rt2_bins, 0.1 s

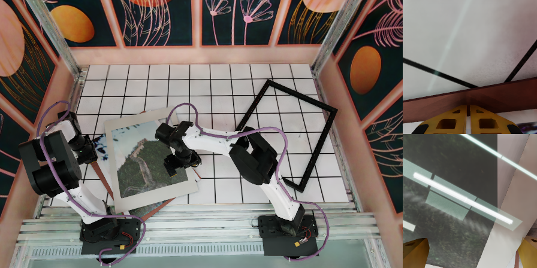R 217 62 17, -8 8 -99, 47 -88 -11, 74. L 270 418 15, 5 -1 -100, 90 44 4, 0. Camera -165 1 948, 50 -1 -87, -2 -100 0

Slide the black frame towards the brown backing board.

0 128 128 128 128 128 128 56 128 128 128 128 128 128 255
